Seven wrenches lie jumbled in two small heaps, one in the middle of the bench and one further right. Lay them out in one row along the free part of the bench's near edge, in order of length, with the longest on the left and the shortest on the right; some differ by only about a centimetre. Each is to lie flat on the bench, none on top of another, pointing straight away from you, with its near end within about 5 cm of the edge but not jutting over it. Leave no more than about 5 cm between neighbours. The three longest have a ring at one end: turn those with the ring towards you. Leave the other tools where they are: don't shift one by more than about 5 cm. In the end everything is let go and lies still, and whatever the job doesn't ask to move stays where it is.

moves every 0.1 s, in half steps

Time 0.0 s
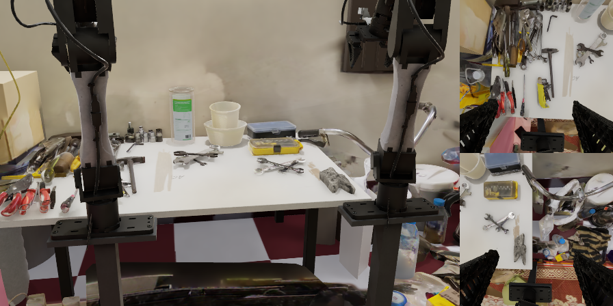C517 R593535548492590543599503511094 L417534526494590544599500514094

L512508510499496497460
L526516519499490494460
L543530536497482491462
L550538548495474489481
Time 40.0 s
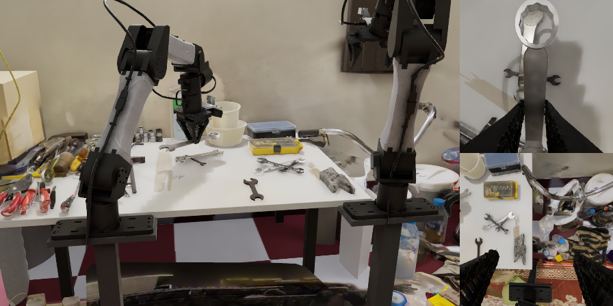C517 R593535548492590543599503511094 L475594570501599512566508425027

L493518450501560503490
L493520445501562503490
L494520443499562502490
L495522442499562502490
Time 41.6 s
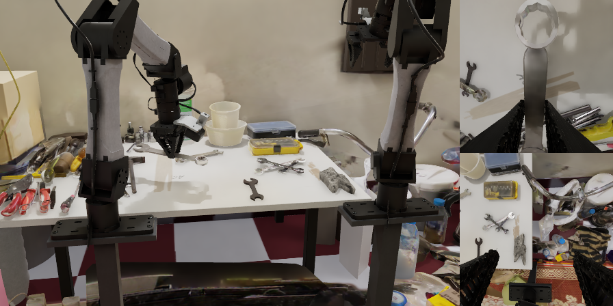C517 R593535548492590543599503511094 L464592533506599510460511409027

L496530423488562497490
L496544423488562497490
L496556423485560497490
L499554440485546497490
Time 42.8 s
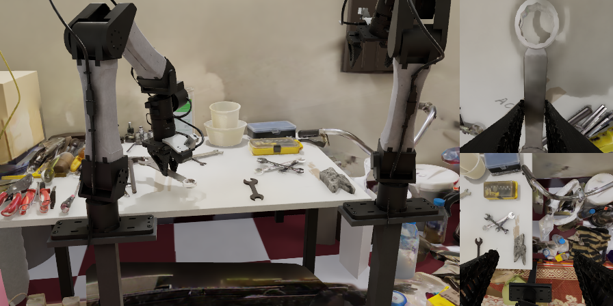C517 R593535548492590543599503511094 L462601524507600505430508429027

L502564465473504501490
L502560465473504501490
L502554465476502501490
L500546467478502500490
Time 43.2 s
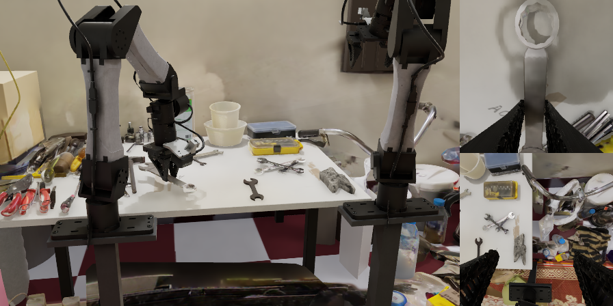C517 R593535548492590543599503511094 L462604523505600502429505430027

L502540468479502498490
L502540468479502498490
L500540467479502498490
L500540467479502498490
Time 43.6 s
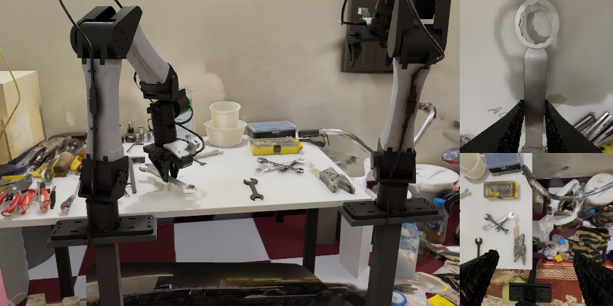C517 R593535548492590543599503511094 L462605523506600500429504430027

L499536468481502500490
L500524474487502498490
L499512483493500500490
L500504493
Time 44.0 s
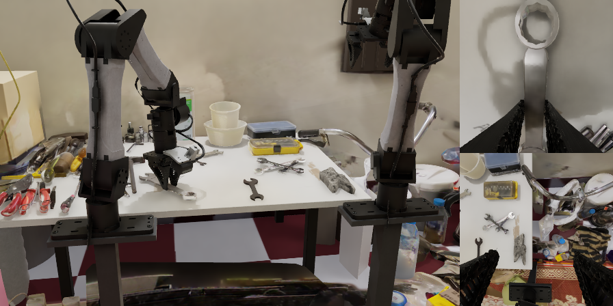C517 R593535548492590543599503511094 L462609519506600494429500430027

hold
hold
hold
L499500497500500500519
L499500497500500500519
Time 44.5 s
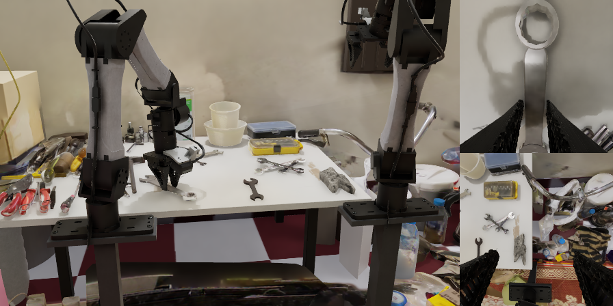C517 R593535548492590543599503511094 L463609519506600493429500430038

L499500497500500500514
hold
L498490499503500499500
L500478500507500497500
L496460507517500497495
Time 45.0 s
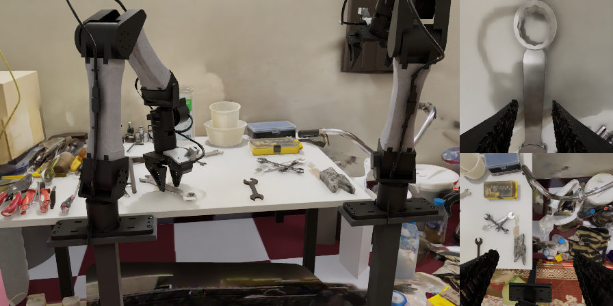C517 R593535548492590543599503511094 L462609519506600494429500430044

L491444513526500498495
L488452518524500499500
L482470519519498503500
L478488519513498509500
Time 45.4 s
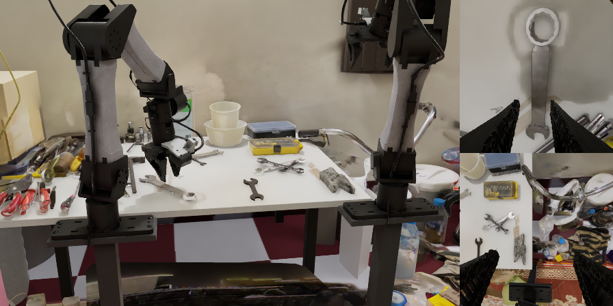C517 R593535548492590543599503511094 L463603520509600503429509430041

L477494521512500510500
L480490523512478508500
L482490519509454504500
L483490518506412499500
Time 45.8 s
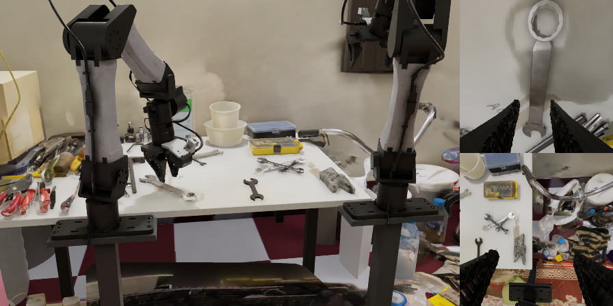C517 R593535548492590543599503511094 L462603521507600504436508424041

L485490516502378497500
L485490516499354494500
L486488517500342493500
L486488517498336492500
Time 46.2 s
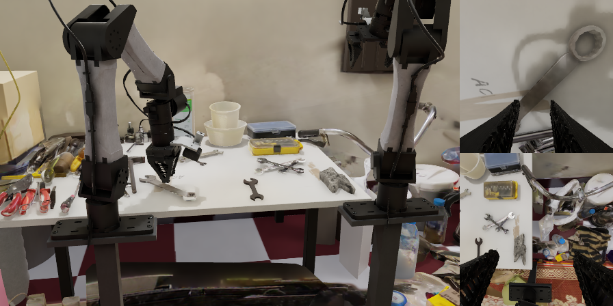C517 R593535548492590543599503511094 L462603521507600504494505400041

L486488517498334492500
L486488517498332492500
L486488517498330492500
L486488517498330492500
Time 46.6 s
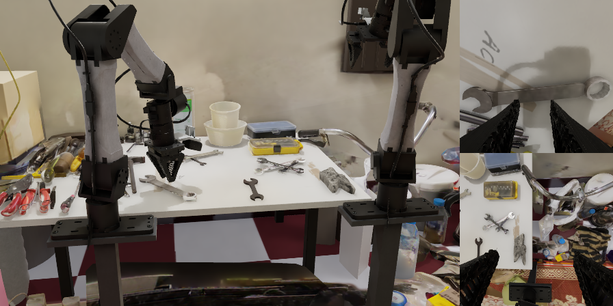C517 R593535548492590543599503511094 L462603521507600505565499424041

L486488517498330492500
L486488517498330492500
L486488517498330492500
L487488516498330492500
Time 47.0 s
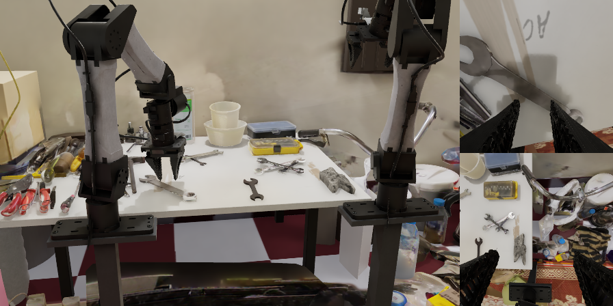C517 R593535548492590543599503511094 L462603521507600504599494492041

L487488516498330492500
L487488516500352493500
L487488516502374494500
L487488516504414498500
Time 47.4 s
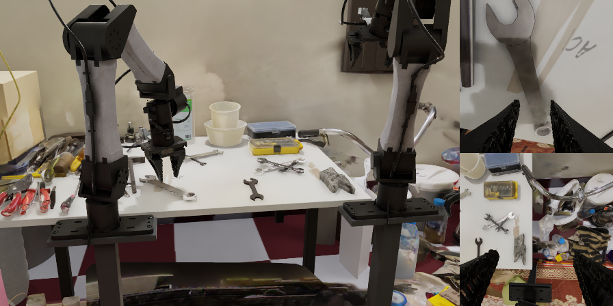C517 R593535548492590543599503511094 L462603521507600504583492555041

L487488516506446499500
L487488516507470500500
L487488516509482501500
L487490516508486503500
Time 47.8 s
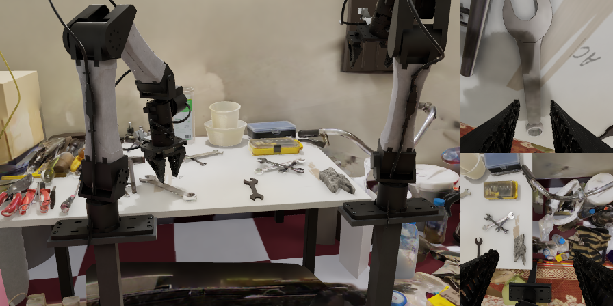C517 R593535548492590543599503511094 L462603521507600504574492566041

L487488516508490503500
L488490514508492503500
L491490513508496503500
L493494510506498502500
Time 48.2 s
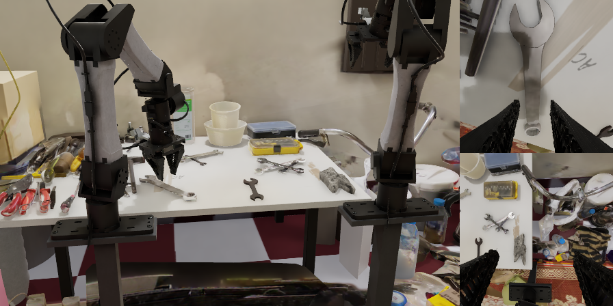C517 R593535548492590543599503511094 L461602522507600506572491569041

L496498507
L497500505
hold
hold
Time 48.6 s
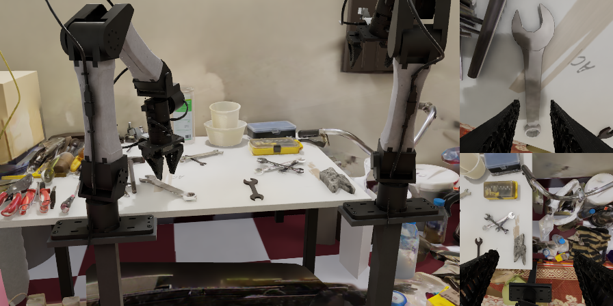C517 R593535548492590543599503511094 L460602523506600507571491570041

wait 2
L500510500496500502500
L498518503493498503500
L499524502492500504500
L499528502491500503500
L501528503491500503500
L501526503489500502500
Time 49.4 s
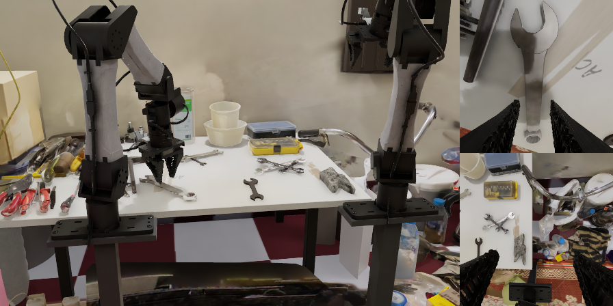C517 R593535548492590543599503511094 L460605523504600505571494570041

L502526504488500504500
L502526504489500502500
L504516508493500503500
L504516505493500503500
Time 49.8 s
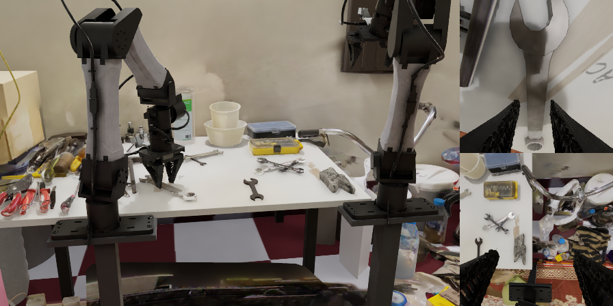C517 R593535548492590543599503511094 L459608522503600501571498570041

L504516508492500502500
L504516508493500503500
L504512508
L504506505
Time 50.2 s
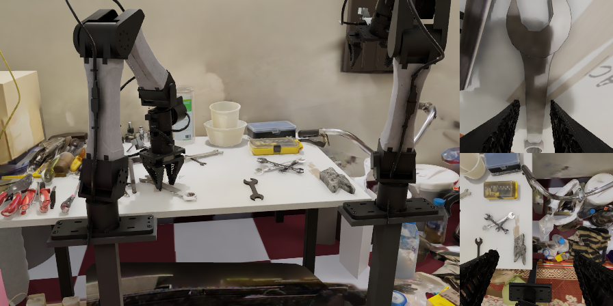C517 R593535548492590543599503511094 L459609522502600499571499570041

L504506505
L504506505
L505504503
L503504499
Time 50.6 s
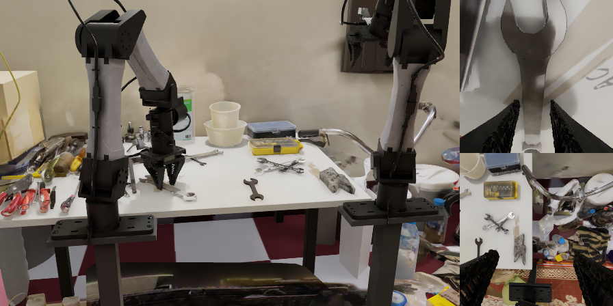C517 R593535548492590543599503511094 L460610524502600499571500570041

hold
L501502496
L501502496
L499502497
L499502497
L499502497
L499502497
L498502496
hold
L499502497
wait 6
L499502497498500499472
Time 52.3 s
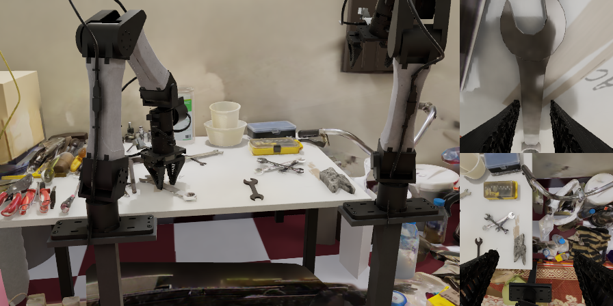C517 R593535548492590543599503511094 L460610524502600498571500571035

L499502497498500499472
L499498497498502499485
L501498496498502499485
L501498496498502499485
L501498496
L501488496502502497490
L502478497507502497490
L502468497511502495490
L502458497513502494490
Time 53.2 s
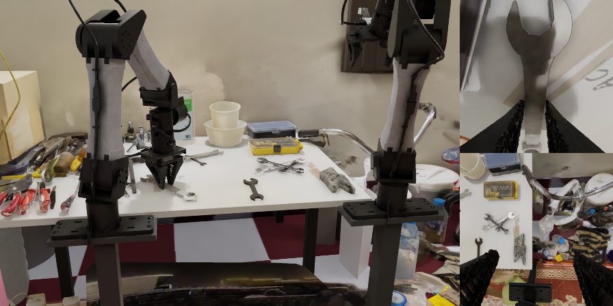C517 R593535548492590543599503511094 L460609524502600499571500571029

L501460498513500494490
L503464499512500493490
L501476496508500496490
L499480494505500496490
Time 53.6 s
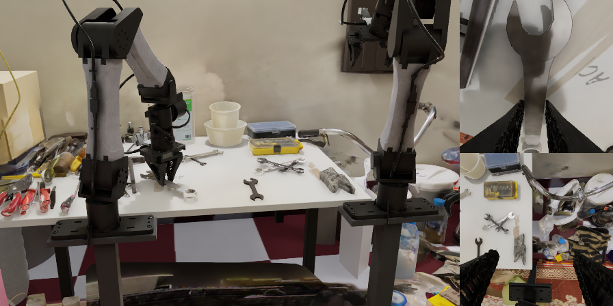C517 R593535548492590543599503511094 L460607524503600502571497571029

L501478496507502497490
L501476498507502497490
L501480498505502496490
L501488498
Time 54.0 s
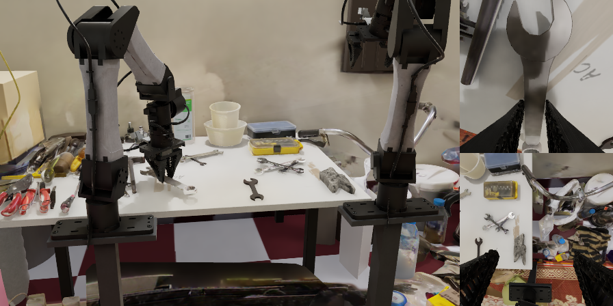C517 R593535548492590543599503511094 L460605524504600505571494571029

L501498496
L501500496
L502500497
hold
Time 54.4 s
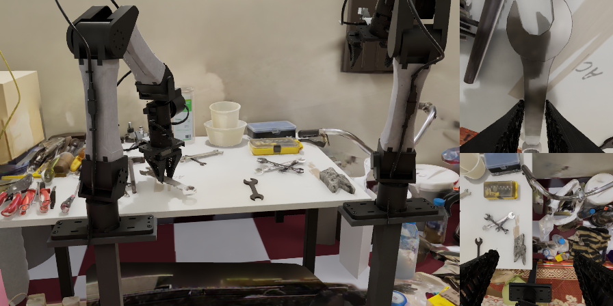C517 R593535548492590543599503511094 L460605523503600504571495570029

hold
hold
L502500501503506499490
L502500501502512501490
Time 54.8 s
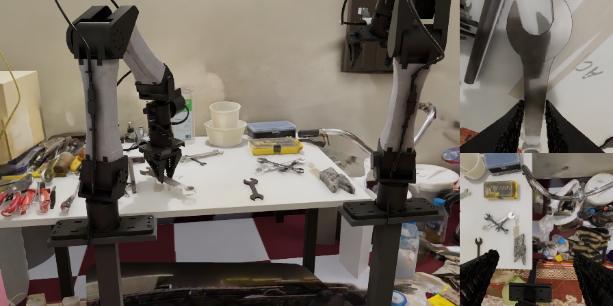C517 R593535548492590543599503511094 L459605523503600504572495570029

L502500504502522501490
L503500507502530501490
L504498508502540501490
L504500508501546503490
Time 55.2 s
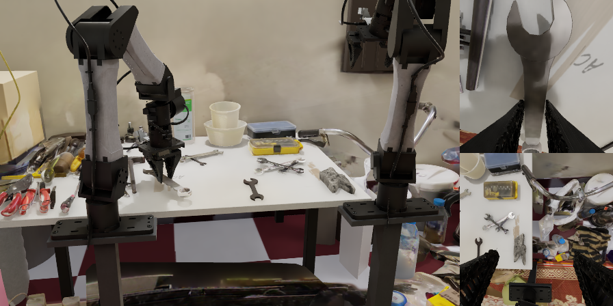C517 R593535548492590543599503511094 L459605523503600504581495558029

L506500509501550503490
L507500512501554503490
L507502514501554503490
L507504514499554504490
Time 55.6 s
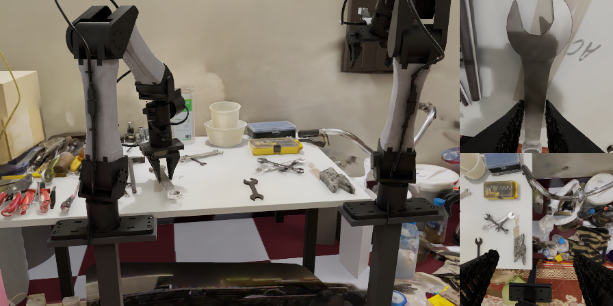C517 R593535548492590543599503511094 L459605522503600503593496536029

L508510517498546503490
L506518516495538504490
L507520514492528504490
L506522513492520504490
